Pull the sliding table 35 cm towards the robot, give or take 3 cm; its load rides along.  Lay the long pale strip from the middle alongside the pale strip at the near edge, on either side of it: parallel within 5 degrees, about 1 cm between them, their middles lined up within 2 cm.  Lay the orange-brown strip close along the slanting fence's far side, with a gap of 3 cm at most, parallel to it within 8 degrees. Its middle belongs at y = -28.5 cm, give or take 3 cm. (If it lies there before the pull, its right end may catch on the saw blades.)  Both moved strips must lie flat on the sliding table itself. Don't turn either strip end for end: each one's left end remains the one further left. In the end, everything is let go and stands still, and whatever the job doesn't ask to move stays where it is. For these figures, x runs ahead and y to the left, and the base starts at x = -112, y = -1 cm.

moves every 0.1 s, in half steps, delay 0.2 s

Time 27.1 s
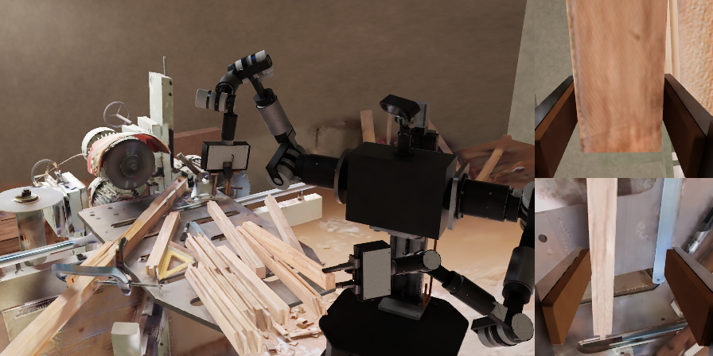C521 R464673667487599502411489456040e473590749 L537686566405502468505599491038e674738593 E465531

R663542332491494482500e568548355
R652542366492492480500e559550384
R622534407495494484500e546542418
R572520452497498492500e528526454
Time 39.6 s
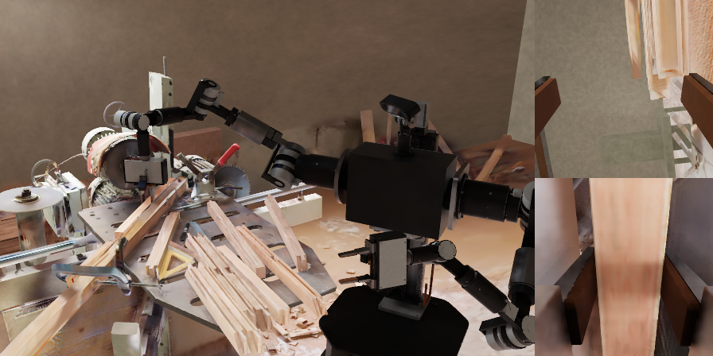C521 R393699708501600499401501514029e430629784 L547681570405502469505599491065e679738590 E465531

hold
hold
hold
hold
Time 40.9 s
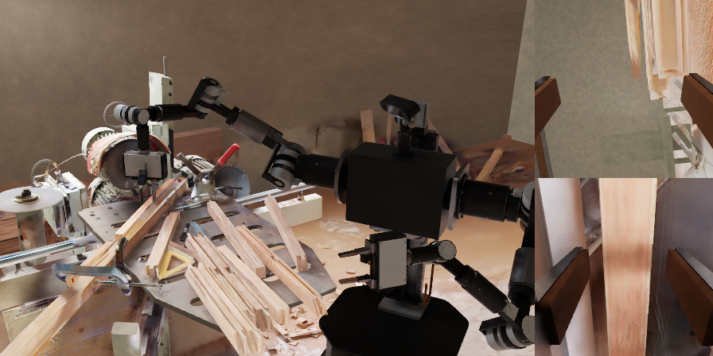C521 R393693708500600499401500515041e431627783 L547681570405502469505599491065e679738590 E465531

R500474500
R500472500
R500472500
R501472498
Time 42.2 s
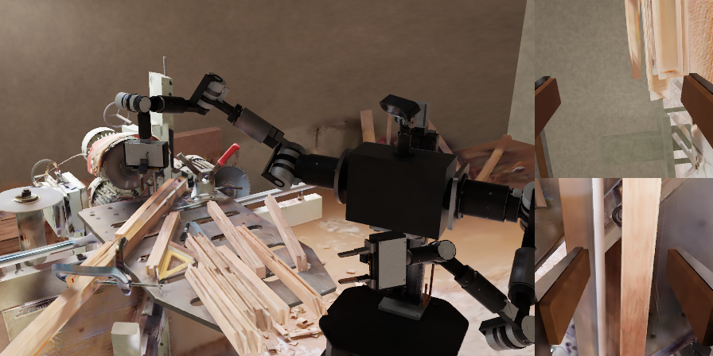C521 R399682702499600497400499509041e435620777 L547681570405502469505599491065e679738590 E465531

R788536370505444498500e599408380
R746556434511458496500e595432402
R660546476510474498500e567460435
R560520497504490500500e526486475
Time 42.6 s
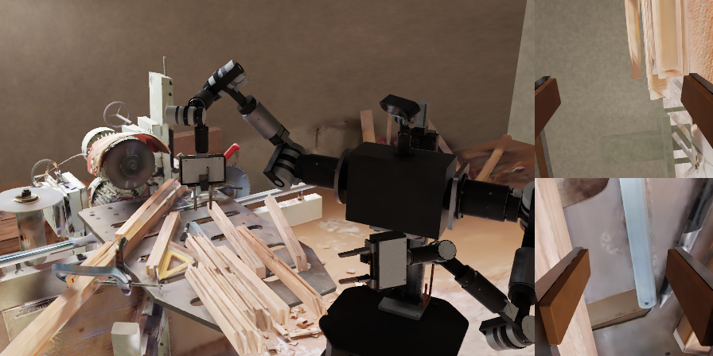C521 R453686670500600497405499469041e451603756 L547681570405502469505599491065e679738590 E465531

R506502501
hold
hold
hold
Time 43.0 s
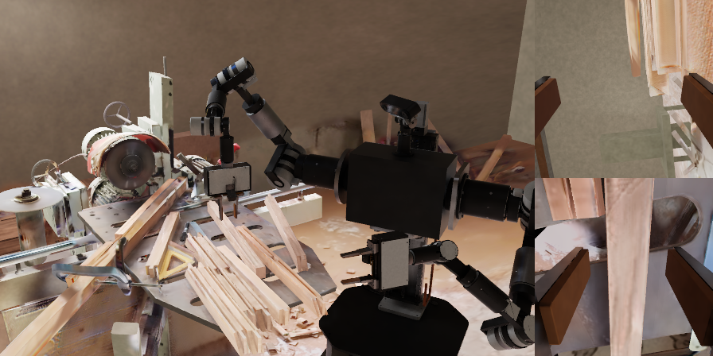C521 R467690667500600500408500460041e458598748 L549681569405502468505599491065e680738591 E465531

R499508502500502500509
R499516506501502498509
R499516506
R498514504
R498512504
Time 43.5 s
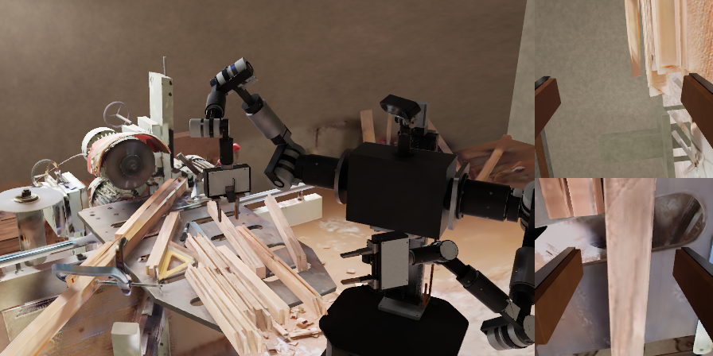C521 R467692667501600500408501461049e457599748 L549681569405502468505599491065e680738591 E465531

R499512502
R500512500
R500510500
R499508502
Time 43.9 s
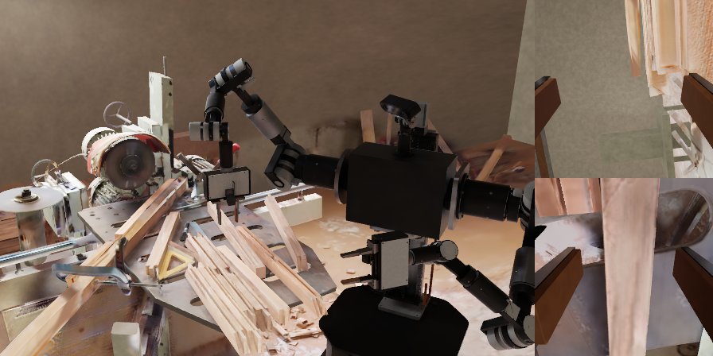C521 R467695668501600500408501461049e456599748 L549681569405502468505599491065e680738591 E465531

R499508502
R500506500
R500506500
R500506500e490506502
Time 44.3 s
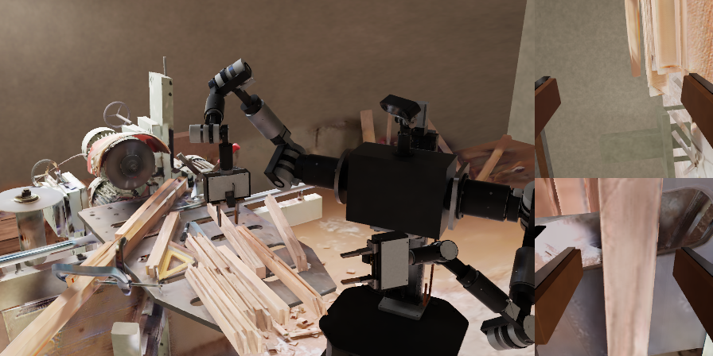C521 R467696668501600500408501461049e456600748 L549681569405502468505599491065e680738591 E465531

R500506500
R500506500
R500506500
R500506500
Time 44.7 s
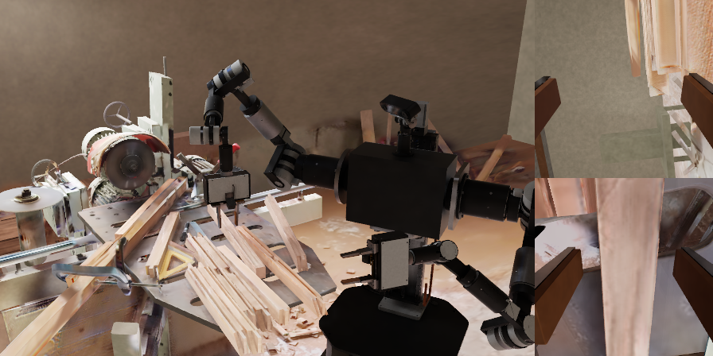C521 R467697668501600500408501461049e455601747 L549681569405502468505599491065e680738591 E465531

R500504500
R499504502
R499506502
R500506500
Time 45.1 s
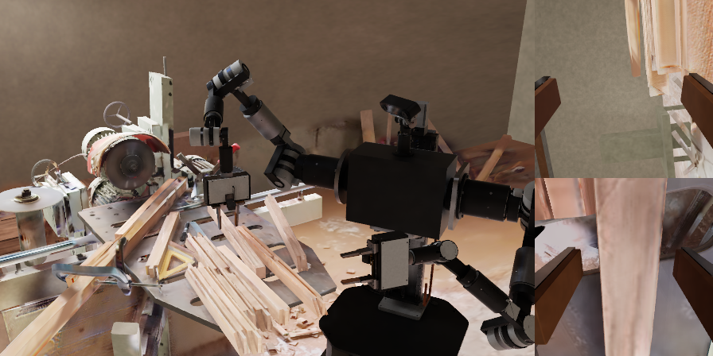C521 R467698668501600500408501461049e454601747 L549681569405502468505599491065e680738591 E465531

R500504500
R500504500
R500506500
hold
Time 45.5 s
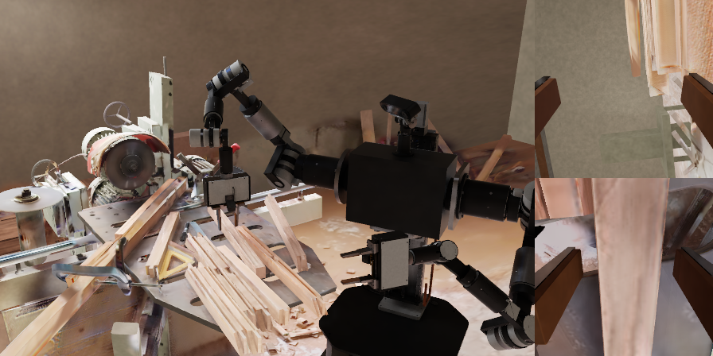C521 R467699668501600500408501461049e454601747 L549681569405502468505599491065e680738591 E465531

hold
hold
hold
R500500500500502500463
R500500500500502500463
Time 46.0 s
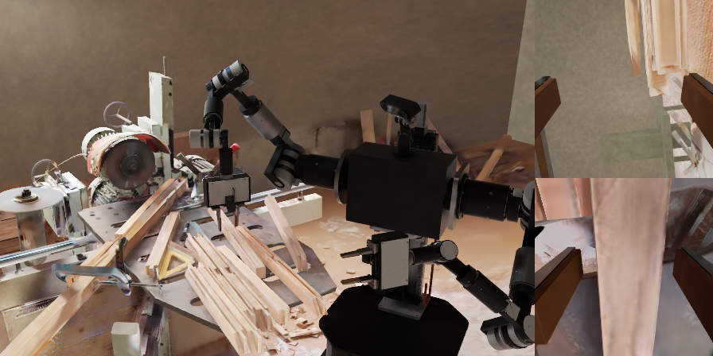C521 R467700668501600500408501461049e454601747 L549681569405502468505599491065e680738591 E465531

R500500500500500500484
R500500500500500500484
R500500500500500500484
R500488500
R500476500
R501472498
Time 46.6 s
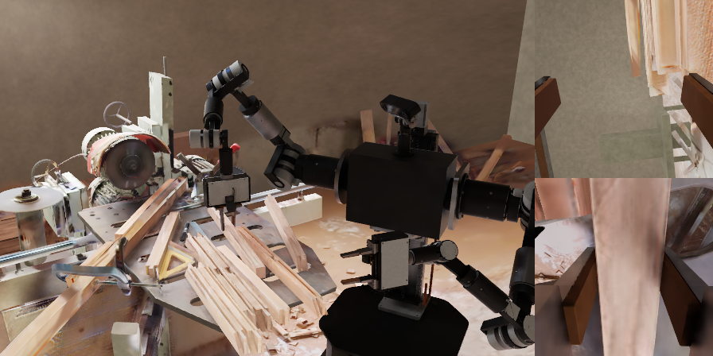C521 R467700668501600501408501462029e454601747 L549681569405502468505599491065e680738591 E465531

R501472498
R500474500
R500474500
R501472498
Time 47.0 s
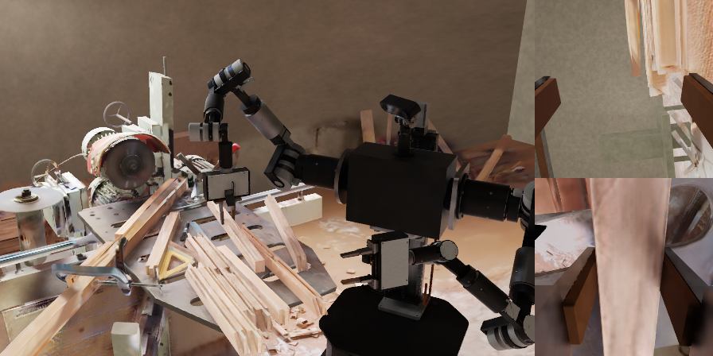C521 R467694668501600501407501462029e455600748 L549681569405502468505599491065e680738591 E465531

R501472498
R501472498
R501474498
R500486500
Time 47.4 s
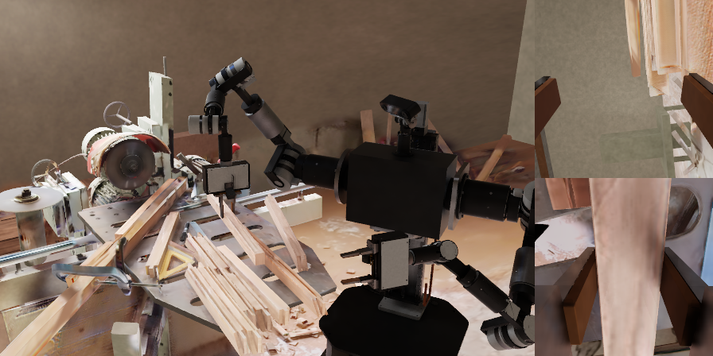C521 R467688668501600501407501462029e457599749 L549681569405502468505599491065e680738591 E465531

hold
hold
hold
R522498505e511492506
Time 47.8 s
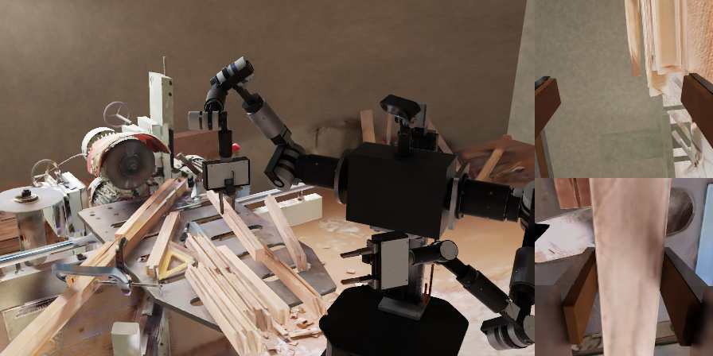C521 R467686668501600501407501462029e458598750 L549681569405502468505599491065e680738591 E465531

R575492521498506499490e538470518
R622492543497512501490e569452532
R635498561499516502490e587446541
R614506566502518501490e583454539
R569508549504514502490e556472527
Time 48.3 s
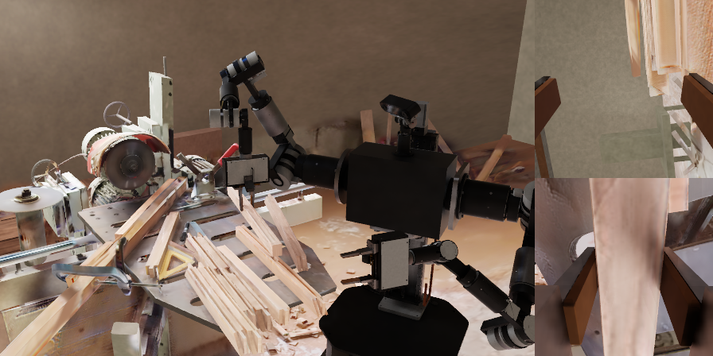C521 R486685675501600499405501468029e467592754 L549681569405502468505599491065e680738591 E465531

R526504520501506503490e524490510
R503500504
hold
hold
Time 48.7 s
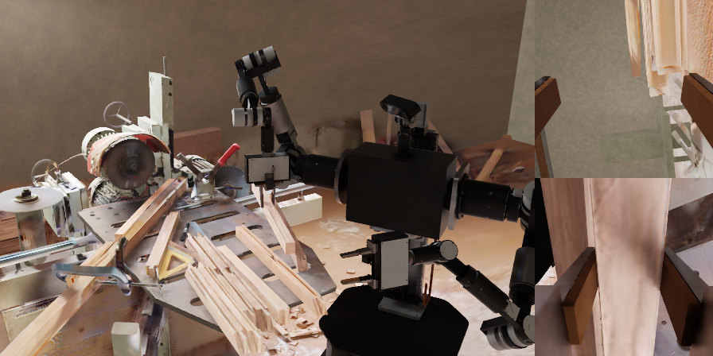C521 R498686683500600500403500476029e477586759 L548681569405502468505599491065e680738591 E465531

hold
R502512496
R503520495
R502522496e462520482
R502518496e450524483
R504516497
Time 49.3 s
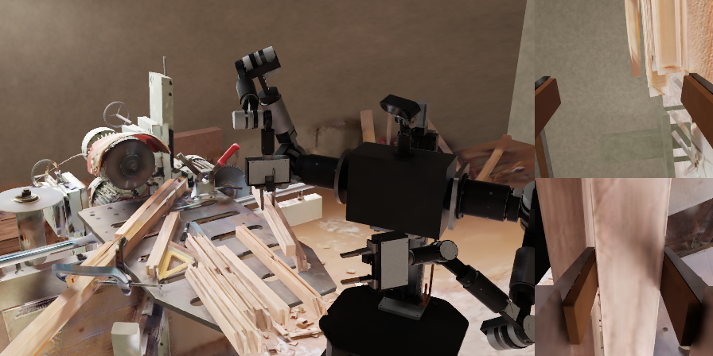C521 R498689682500600500403500476029e476587758 L548681569405502468505599491065e680738591 E465531

R500516500
R500516500e475514492
R500514500e469518491
R500512500
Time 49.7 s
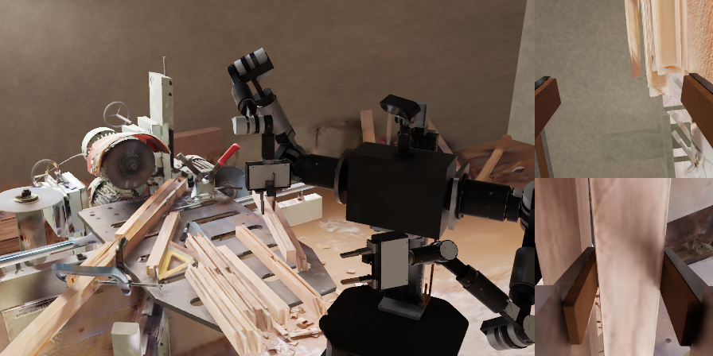C521 R499692682500600500403500476029e470590755 L548681569405502468505599491065e680738591 E465531

R500510500
R500508500
R500508500e482512495
R500508500e480512494
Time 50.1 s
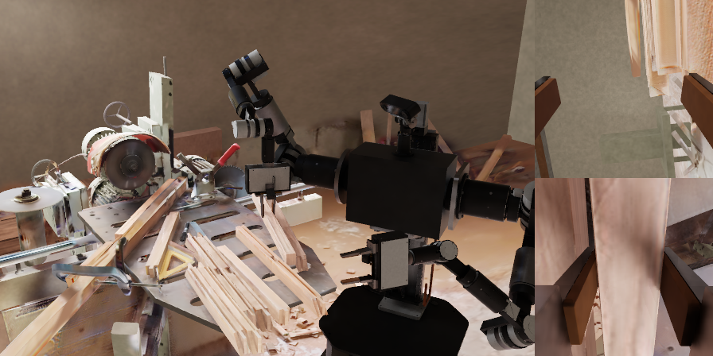C521 R499695681500600500403500476029e466592753 L548681569405502468505599491065e680738591 E465531

R502508501
R500506500
R500506500
R500506500
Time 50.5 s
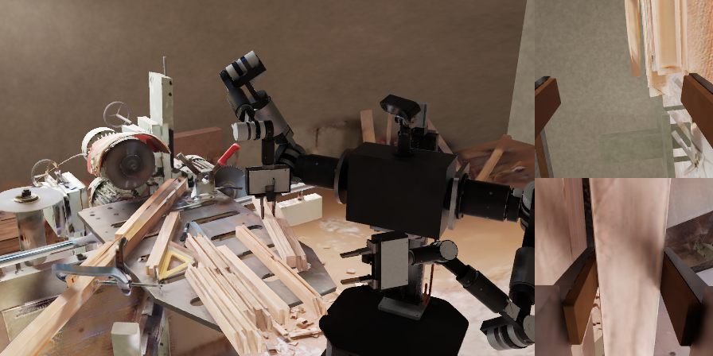C521 R499696682500600500403500476029e464594752 L548681569405502468505599491065e680738591 E465531

R500506500e488508498
R500506500e486510497
R500504500
R500504500
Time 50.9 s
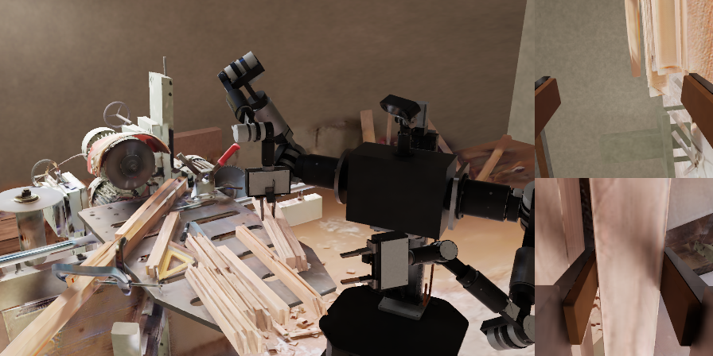C521 R498697682500600500403500476029e463594751 L548681569405502468505599491065e680738591 E465531

R500504500
R500506500
R500506500
R500504500
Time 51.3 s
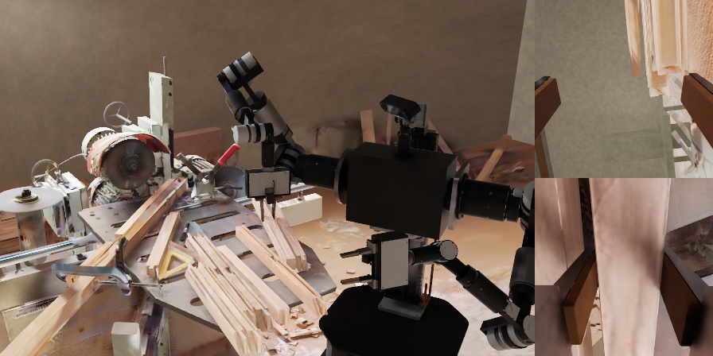C521 R499698682500600500403500476029e462595751 L548681569405502468505599491065e680738591 E465531

R500504500
R500504500
hold
hold
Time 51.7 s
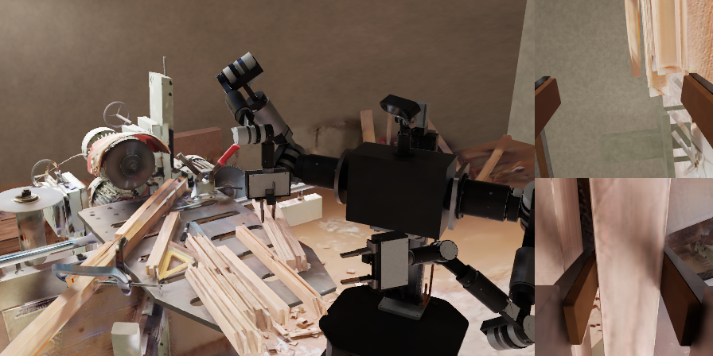C521 R499699681500600500403500476029e462595751 L548681569405502468505599491065e680738591 E465531

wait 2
R500500500500500500514
hold
R500500500500500500494
R500500500500500500488
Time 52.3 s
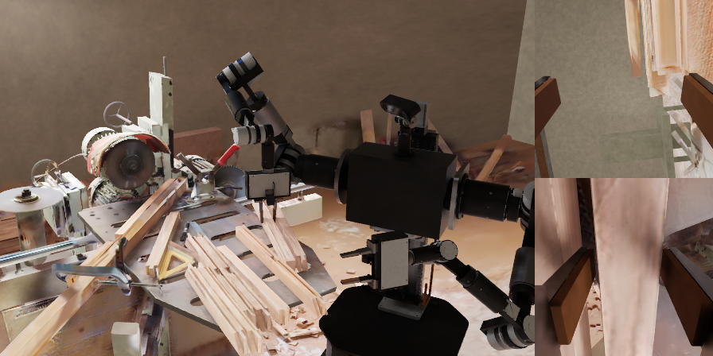C521 R499699681500600500403500476039e462595751 L548681569405502468505599491065e680738591 E465531

R500500500500500500495
hold
hold
hold
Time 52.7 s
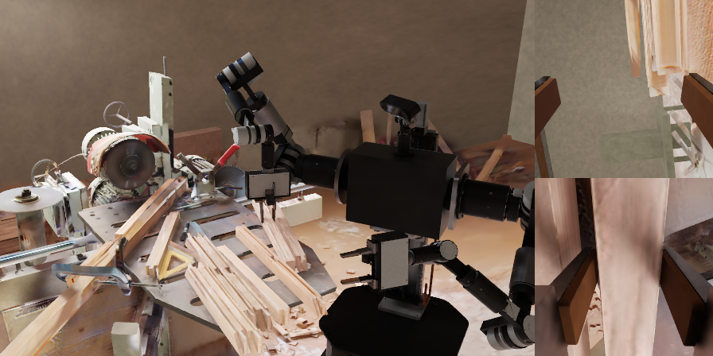C521 R499699681500600500403500476031e462595751 L548681569405502468505599491065e680738591 E465531

R504498502
R510496503
R508486502
R502476501
R500472500
R501472498
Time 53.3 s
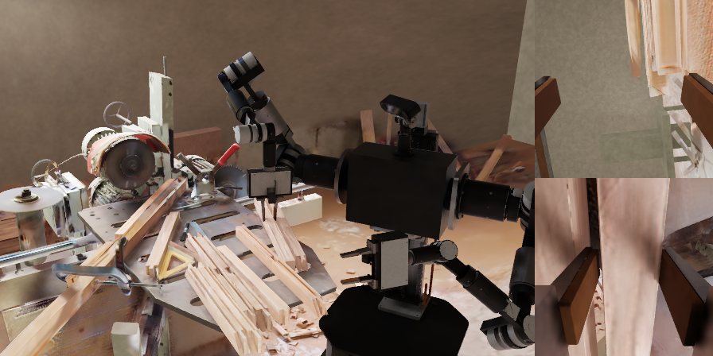C521 R500697682500600500403500476031e463594751 L548681569405502468505599491065e680738591 E465531

R501472498
R500472500e491504509
R500472500e489506508
R501484498
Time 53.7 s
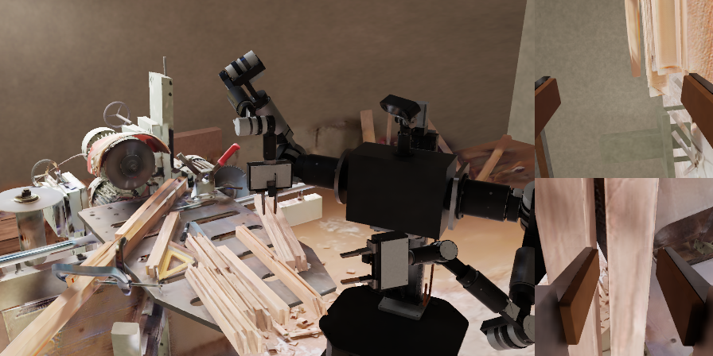C521 R500691682500600501403500476031e464594753 L548681569405502468505599491065e680738591 E465531

R499482497
R500474500
R500472500
R500474500
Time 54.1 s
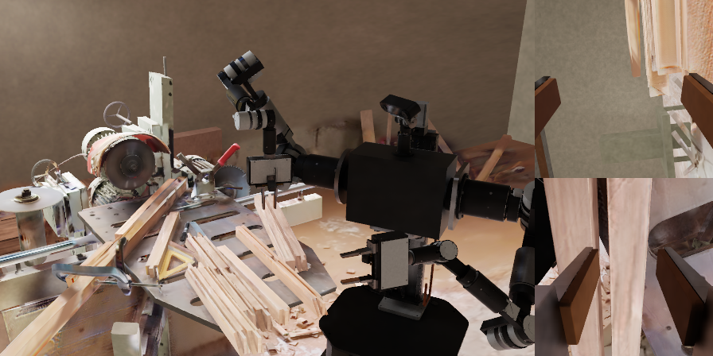C521 R500687682500600501403500476031e463594754 L548681569405502468505599491065e680738591 E465531

R500472500e491506504
R500472500e490506502
R501472498
R501484498
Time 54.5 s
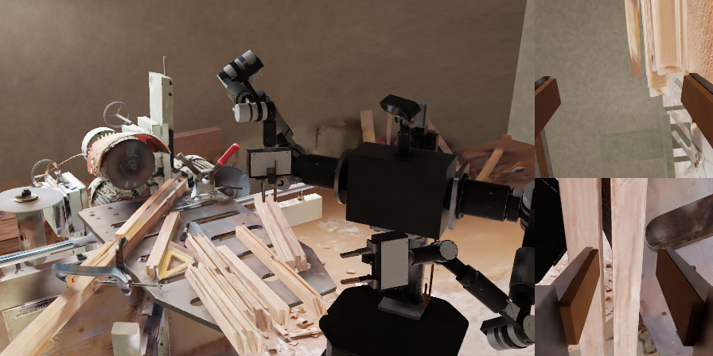C521 R500681682500600500403500476031e463594755 L548681569405502468505599491065e680738591 E465531

R501496498
hold
hold
hold
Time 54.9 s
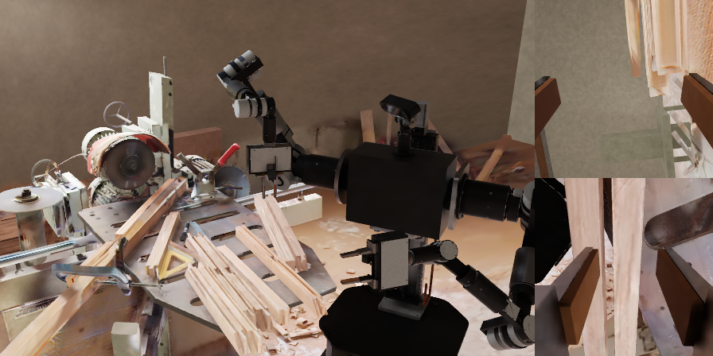C521 R500678682500600500403500476031e463594756 L548681569405502468505599491065e680738591 E465531

hold
hold
hold
hold
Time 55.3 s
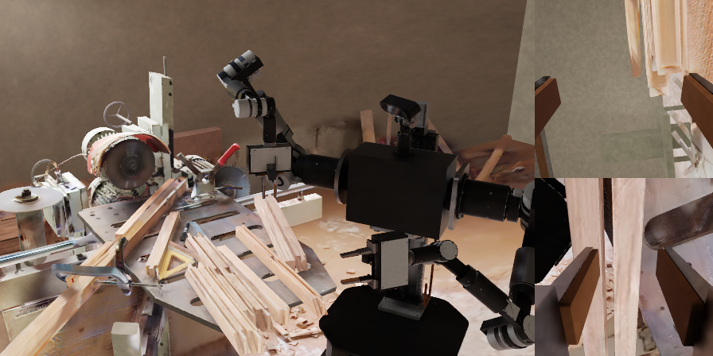C521 R500678682500600500403500476031e463594756 L548681569405502468505599491065e680738591 E465531

hold
hold
hold
hold
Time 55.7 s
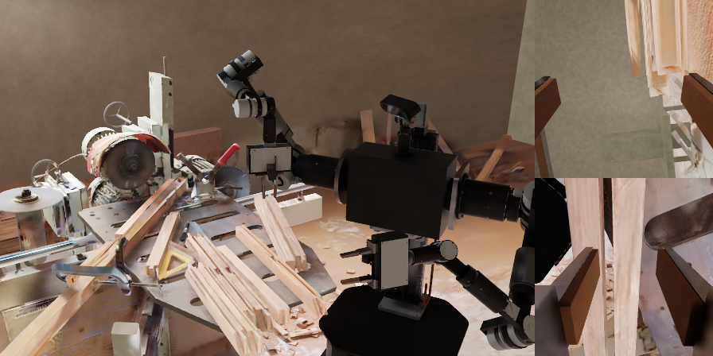C521 R500678682500600500403500476031e463594756 L548681569405502468505599491065e680738591 E465531

hold
hold
